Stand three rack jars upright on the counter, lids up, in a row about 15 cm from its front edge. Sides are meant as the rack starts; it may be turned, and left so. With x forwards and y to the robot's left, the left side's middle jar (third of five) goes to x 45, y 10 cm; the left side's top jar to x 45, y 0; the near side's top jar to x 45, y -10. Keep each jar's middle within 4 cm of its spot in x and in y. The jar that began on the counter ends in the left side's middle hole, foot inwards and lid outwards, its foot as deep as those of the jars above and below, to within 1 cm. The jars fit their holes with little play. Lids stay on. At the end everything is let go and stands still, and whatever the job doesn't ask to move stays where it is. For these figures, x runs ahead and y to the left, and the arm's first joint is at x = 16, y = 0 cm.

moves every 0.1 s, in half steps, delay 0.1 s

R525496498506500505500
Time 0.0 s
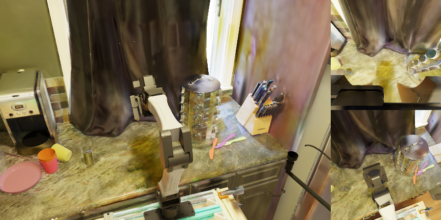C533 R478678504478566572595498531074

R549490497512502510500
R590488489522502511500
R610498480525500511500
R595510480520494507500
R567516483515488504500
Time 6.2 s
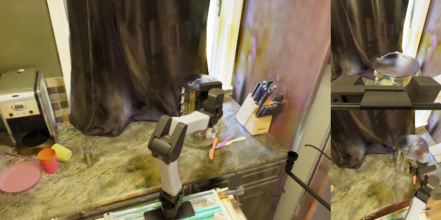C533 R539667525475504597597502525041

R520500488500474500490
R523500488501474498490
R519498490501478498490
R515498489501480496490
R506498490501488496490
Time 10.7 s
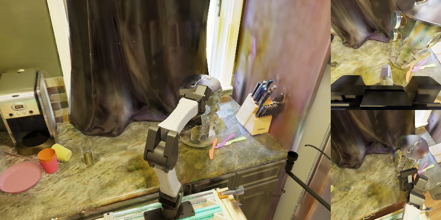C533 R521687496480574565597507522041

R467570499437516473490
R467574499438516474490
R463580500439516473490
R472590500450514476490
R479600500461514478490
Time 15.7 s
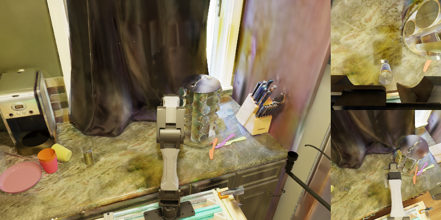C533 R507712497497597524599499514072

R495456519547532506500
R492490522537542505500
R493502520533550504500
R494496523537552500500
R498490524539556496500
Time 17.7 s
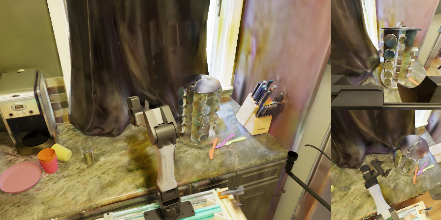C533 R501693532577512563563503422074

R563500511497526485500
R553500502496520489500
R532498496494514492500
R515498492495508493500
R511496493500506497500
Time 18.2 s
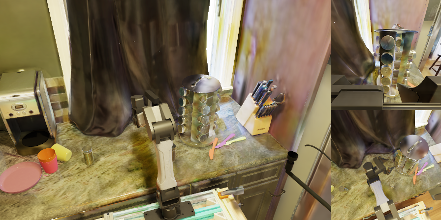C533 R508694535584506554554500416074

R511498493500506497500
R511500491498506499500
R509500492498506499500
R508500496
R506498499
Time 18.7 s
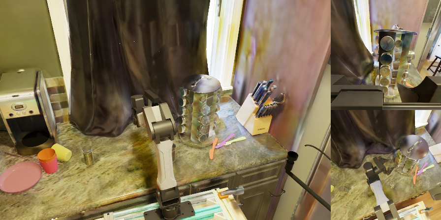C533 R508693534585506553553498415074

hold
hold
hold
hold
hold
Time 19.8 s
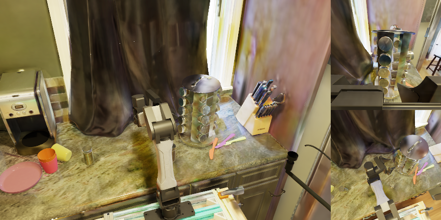C533 R511693535586505550551500414074

R550508539496496499500
R540510539494492498491
R535512537494490498491
R517508527494490498500
R503504518494490498500
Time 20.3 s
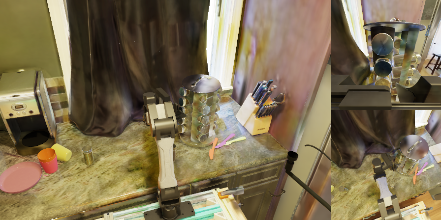C533 R522695541588506548548501412065

R493498512498492499500
R492496509498492499500
R492498509498494499500
R492498509498494499500
R494498508
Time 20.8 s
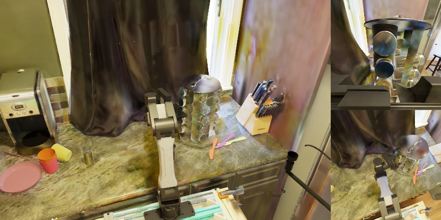C533 R523695542587506549550499413065

R495500503
R496500502
hold
R497502500500498500460
R498502499500500500460
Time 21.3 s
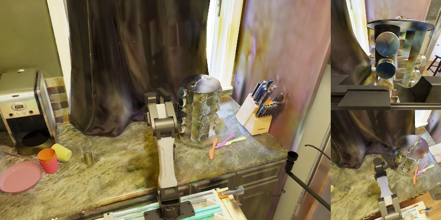C533 R522695543586506551551499414057

R498502499500500500460
R501502496500502500460
R503502497500502500460
R503502497500502500460
R503502497
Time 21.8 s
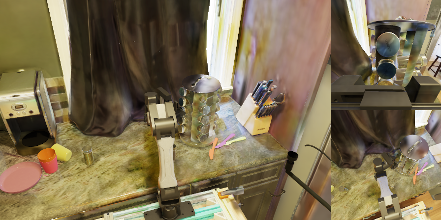C533 R522695543586506551552499414041

R501502496
hold
R503502497
R503502497
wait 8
R493500484500490500490
R483498470500482500490
R474494453496474499490
R469490443494470498490
R452486445494474498490
R440484450494480498490
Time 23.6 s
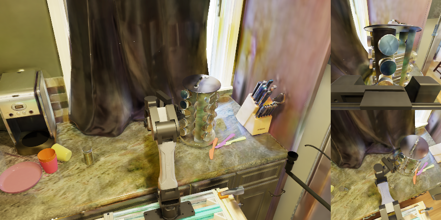C533 R520694535581505558558502419041

R432482454496486499490
R429478451498488499490
R432476451502490501490
R436472449503492503490
R450466453508494506490
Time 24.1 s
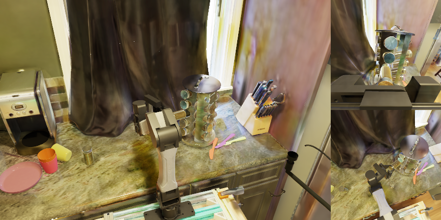C533 R506693525576507564565493424041

R462464458511492509490
R468470463511490512490
R466476466509488511490
R464482468506484515490
R463486469499480517490
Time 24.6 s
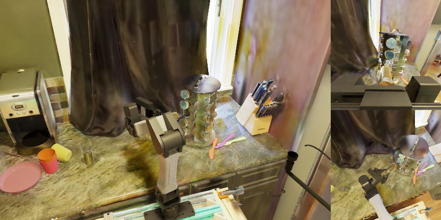C533 R498692518572509569569492428041

R462484474501476524490
R452478483506472531490
R449476489503472534490
R454480490497474534490
R453480494496474536490
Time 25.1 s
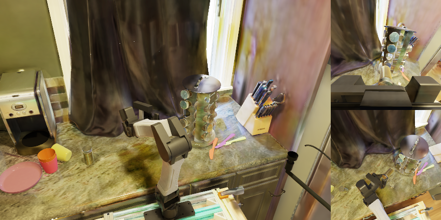C533 R494695510563521575577487438041

R449474496498474537490
R439474488488468539490
R434480479477462543490
R427484475470460545490
R422486474467458546490
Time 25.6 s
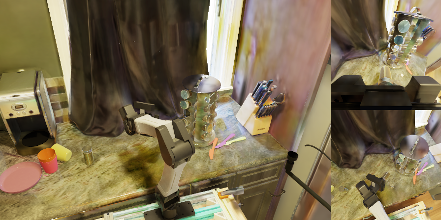C533 R489698504548542577587487453041

R419488472464456543490
R420490467461456540490
R426490464458456535490
R429494464456456531490
R429500464453454526490
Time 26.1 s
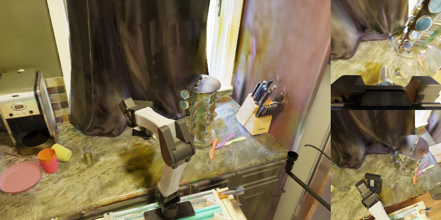C533 R478700496522571567597492477041

R428502461451452521490
R430500459451452519490
R430498459450452516490
R432504459452454514490
R431510458451454511490
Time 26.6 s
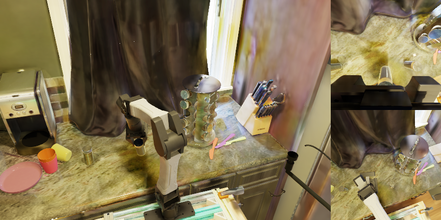C533 R469705488506592539600492503041

R438534462458458509490
R443554465465462510490
R458552475478474510490
R471548481487482513490
R484536482489488509490
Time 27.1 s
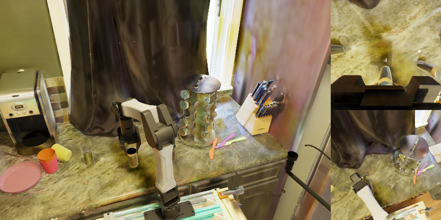C533 R462715483501598518597495523041

R488528483492492509490
R487516484494494508490
R489508485494494508490
R487500487495494506490
R486500488496494507490
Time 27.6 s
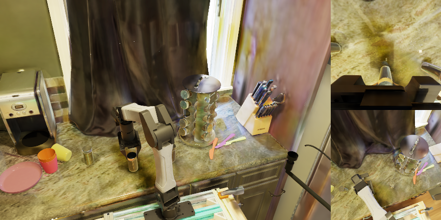C533 R461720483500599517597496525041

R486500488496494507490
R487500487494494508490
R489500488495496506490
R491500489495496506490
R494500492
R497500495
hold
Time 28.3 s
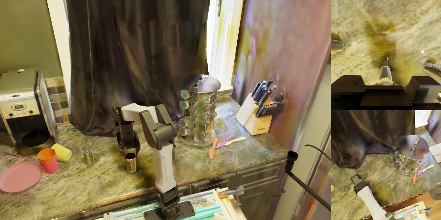C533 R460720482497599515596499527041

hold
hold
R501500498500500500524
R501500498500500500524
R501500498500500500522
R501496506
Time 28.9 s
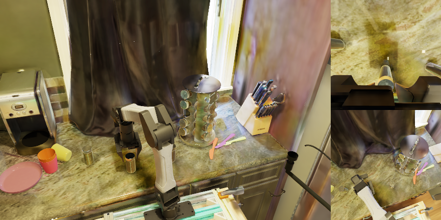C533 R460721480496599513596500528062

R502494507
R502494507
R502496507
R502494507
R502494507
R501496506
R501496506
R501496506
R501496506
R501496506
R499496504
R499496504
R499496504
R499496504
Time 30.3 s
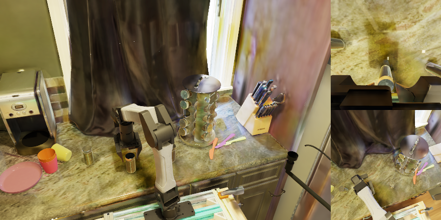C533 R460721481497599513596500528063

R499496502
hold
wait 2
R500478500510500503505
R500458497520500507505
R493430496534498510509
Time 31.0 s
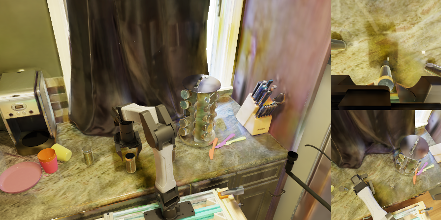C533 R460718481495598517596500528066

R484418494541494511506
R446450502526480506500
R412484518510470501500
R386510530498460496500
R379526529492454491500
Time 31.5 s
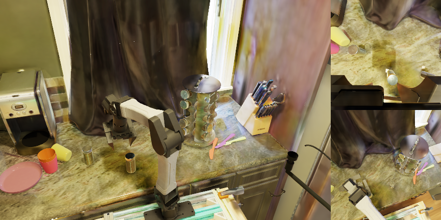C533 R449703483483592536592501540074

R377526525491450492500
R376522521490448494500
R400524513490454494500
R421526507490462494500
R439528501488468493500
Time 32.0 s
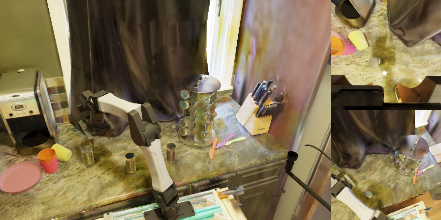C533 R425703492476592531577498564074

R439528501490470494500
R439532501490470494500
R439534498488470493500
R458536494487478494500
R476536491488486495500
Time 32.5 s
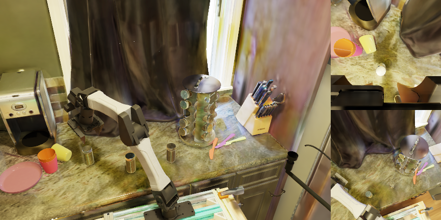C533 R413702495473593526565497576074

R492536488488492495500
R495534488490494494500
R495534488490496494500
R495534488490496494500
R495532488491498495500
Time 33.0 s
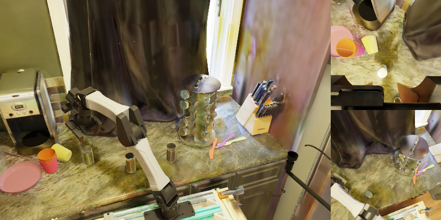C533 R412703495473593524562498578074

R496520492494498498500
R498510493
R501506496
R503506497
R504506498
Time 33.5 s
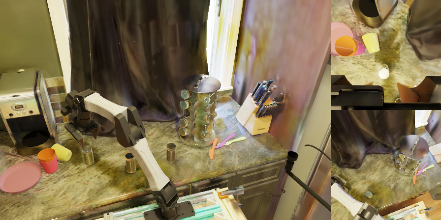C533 R411706494473594521561500579074

R504506498
hold
hold
R499496502
R499494502
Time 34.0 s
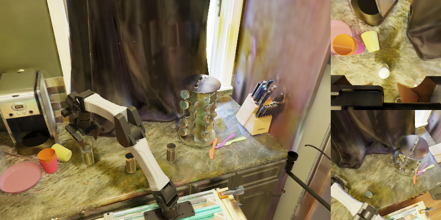C533 R412707493474595520561500579074

R499494502
R499494502
R492514504497500495500
R486534504492500488500
R479554506492498488500
R481568507493498489500
R486560507495500493490
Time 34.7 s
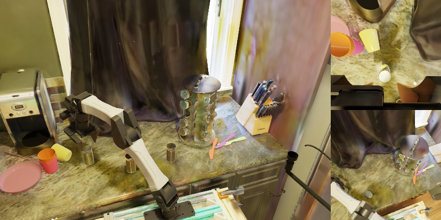C533 R410713493479596516560500580074

R487548510498500499490
R495532506
R503526500
R504518498
R503516500
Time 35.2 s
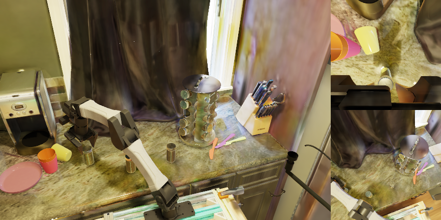C533 R408718494479597516560500580064

R503516500
R503516500
R503516500
R503514500
R503508500
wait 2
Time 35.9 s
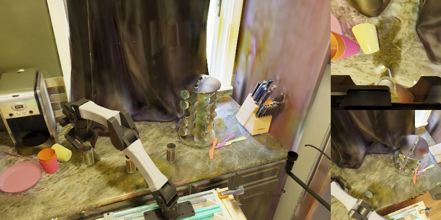C533 R408720494481597515560500580064

hold
R500500500502500501460
R500500500502500501460
R501496498500500500460
R503494500501500498460
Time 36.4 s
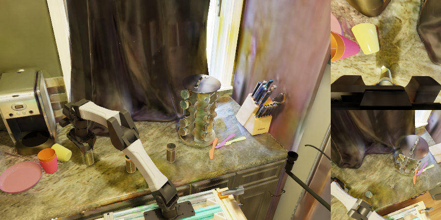C533 R408721494480597514560500580041

R502494501501500498460
R502494501503502500460
R502494501
R502494501
R502494501
R502494501
R502494501
R502494501
R502494501
R502494501
R502494501
R502494501
R502494501
R502494501
R500496500
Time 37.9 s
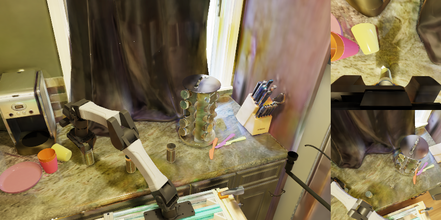C533 R408721494481597515560500580041

R500496500
R498496499
R503472497
R505448497
R508432499507506511490
R504426511516510524490
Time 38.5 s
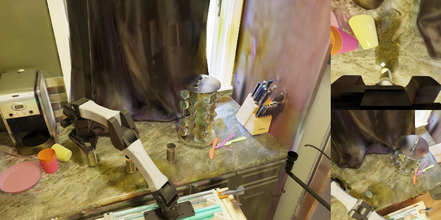C533 R411719492485598513561499579041

R519430505516514524490
R530432499515516520490
R534442503515520520490
R539452509515522520490
R546456510516524518490
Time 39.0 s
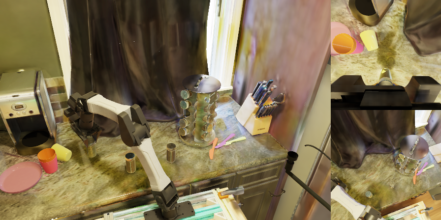C533 R416705491473593525566499575041

R545456512517526520490
R560452516523534522490
R576450522528542526490
R591458529532550524490
R595468535532556521490
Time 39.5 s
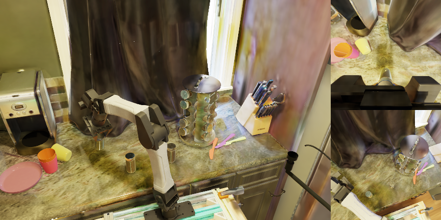C533 R428697491467583545580500560041

R596482538533558517490
R596490541531560513490
R599492544532560511490
R601488545535560511490
R602484543536560507490
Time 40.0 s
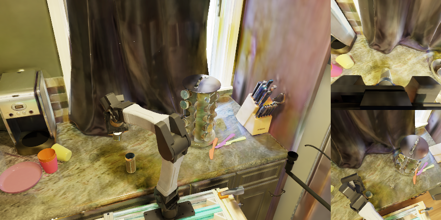C533 R447693496479566572596499529041

R603484542536560504490
R605484543538560501490
R609486541538562498490
R611486538536562494490
R613484537536562491490
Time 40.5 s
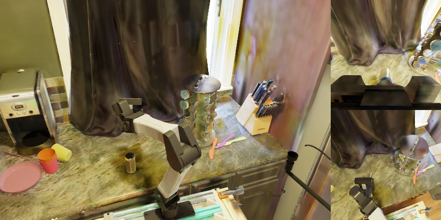C533 R466691503507545589600500493041

R614484532536562488490
R615484531536562485490
R600486521527552483490
R585492514517544480490
R571496512511536481490
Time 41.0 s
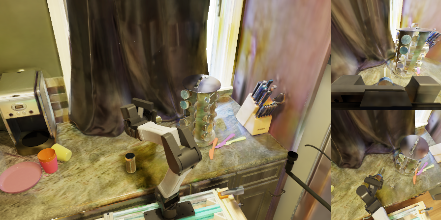C533 R485688510541521589591504458041

R564500514510534482490
R562512516507530480490
R560518519504528477490
R560522519499526473490
R559524520497524472490
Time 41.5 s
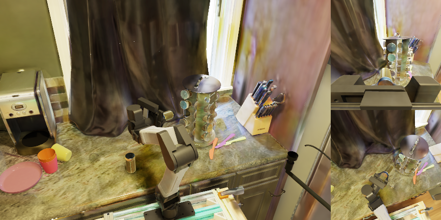C533 R496685513559506581580510441041

R550530518493518474490
R540534518488510474490
R530534520486506476490
R524530525491502480490
R515526520490500484490
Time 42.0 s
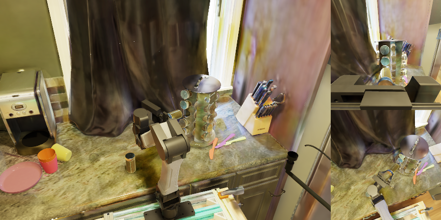C533 R505687516568496573573508432041

R507522516487496487490
R500514516491494489490
R497510516494494492490
R497512516494494492490
R497512516495494493490
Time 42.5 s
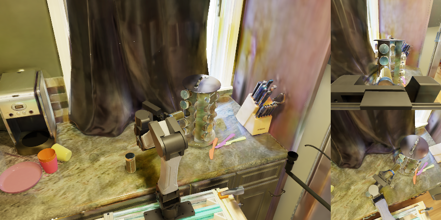C533 R507688516569495572573502431041

R497510513495496496490
R496504507
R498500506
hold
hold
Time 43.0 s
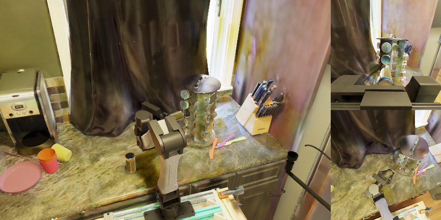C533 R506690518567495574574499433041

hold
R500496500
R499494502
R499494502
R499494502
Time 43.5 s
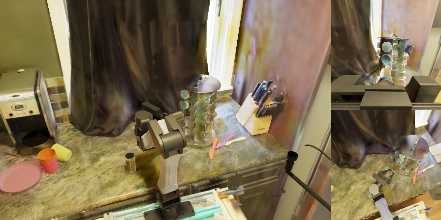C533 R506690518567495574574498433041

R499494502
R499494502
R505498509
R512504517500502503490
R515510523
R512512526
R509510526
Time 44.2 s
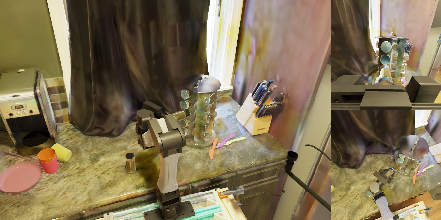C533 R509691520569496573572498431041

R511508525
R509504523
R508500522
R505496519
R506496518
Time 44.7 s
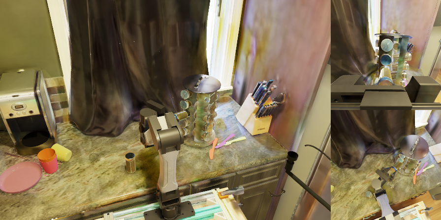C533 R512693524569497572572497431041

R503498513
R499500510
R498502506
R496502505
R497502503
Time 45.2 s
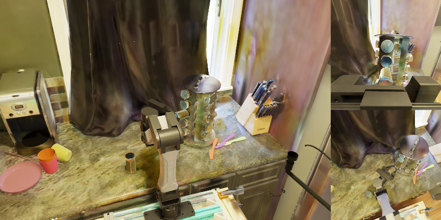C533 R513692525568496573573498432041

R497502503
R497502503
hold
hold
hold
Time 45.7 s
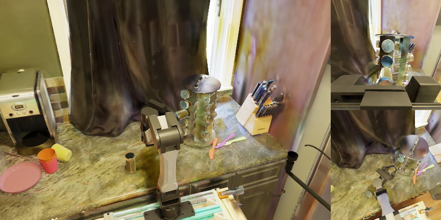C533 R512692526568496574574499432041

hold
R503496500
R506494499499500502490
R506494502
R506490505
R508486509
R511492512
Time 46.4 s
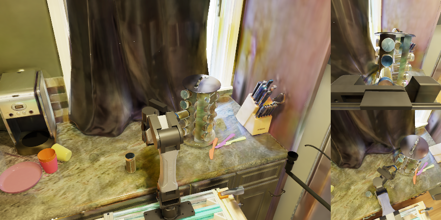C533 R513693527568498574573498432041

R513496513
R513502516
R507502511
R503502505
hold
